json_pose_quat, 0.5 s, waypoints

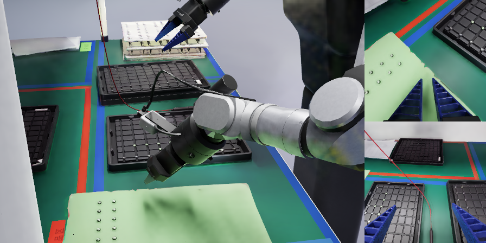R 328 -386 230, 81 11 -58, 12 -99 -2, 103. L 405 44 47, 51 -49 -71, -69 -72 0, 20. Camera 467 914 616, -14 -89 -44, -99 15 0
{"right": {"position": [0.328, -0.386, 0.230], "rotation": [0.036, -0.888, -0.048, -0.457], "gripper": 0.103}, "left": {"position": [0.405, 0.044, 0.047], "rotation": [0.141, 0.858, -0.345, 0.354], "gripper": 0.020}}

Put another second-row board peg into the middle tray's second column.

{"left": {"position": [0.426, 0.118, 0.044], "rotation": [0.105, 0.886, -0.263, 0.367], "gripper": 0.021}}
